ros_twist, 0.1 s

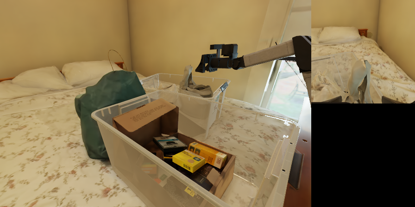R 613 -99 228, 98 -15 -12, -15 -99 0, 73. Camera 99 747 423, 68 -61 -41, -67 -74 0

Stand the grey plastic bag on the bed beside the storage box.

twist: {linear: {x: 0.129, y: -0.016, z: -0.029}, angular: {x: 0.00, y: 0.00, z: 0.00}}
gripper: {position: 0.073}
